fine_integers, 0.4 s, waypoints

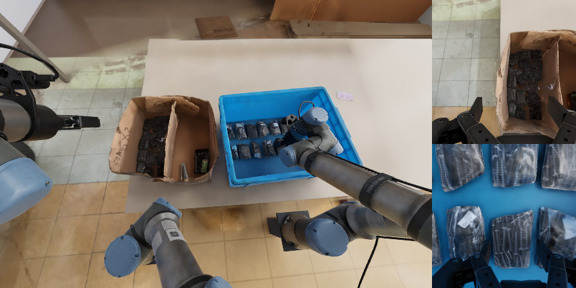R 419 -361 37, 1 0 -100, 7 -100 0, 64. L 372 415 425, 49 2 -87, 0 -100 -3, 88. Camera 117 64 831, 39 -7 -92, -7 -100 4
41880,-36122,3750,31364,1171,112,6399,37163,41527,42528,-30123,38,-7945,8760

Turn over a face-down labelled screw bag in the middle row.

41921,-36075,1947,31361,1212,104,5903,37163,41527,42529,-30123,38,-7945,8760
